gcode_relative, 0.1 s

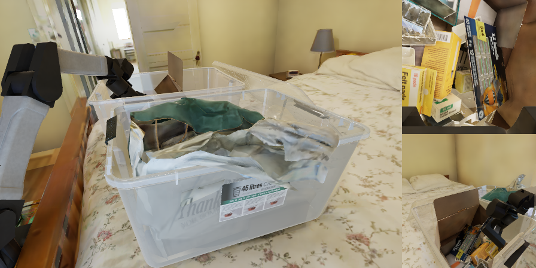R 417 -354 82, 22 -51 -83, 26 -79 55, 43. Camera -378 -312 397, 86 -24 -46, -30 -95 -8

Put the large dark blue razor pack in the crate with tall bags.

G91 G1 X0.4 Y-3.1 Z-4.9 A-0.3 B0.8 C1.3 S37.5
